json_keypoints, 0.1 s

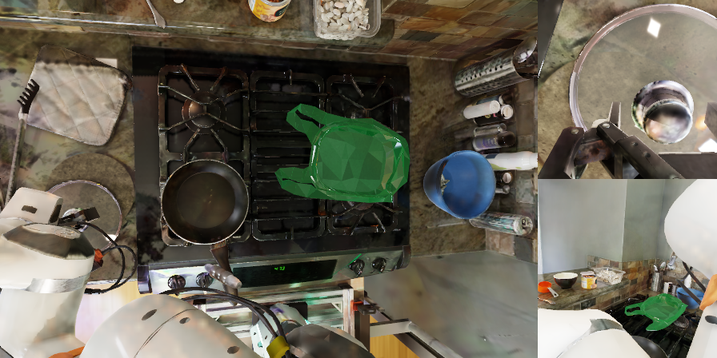R 341 513 41, 0 -1 -100, -43 90 -1, 78. Camera 452 209 770, -1 -21 -98, 0 -98 21
{"arm": {"points": [340.6, 513.3, 161.1, 362.3, 468.4, 41.5, 320.0, 556.8, 40.8]}}

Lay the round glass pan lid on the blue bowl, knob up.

{"arm": {"points": [343.3, 516.3, 161.4, 364.9, 471.7, 41.6, 322.5, 560.5, 41.2]}}
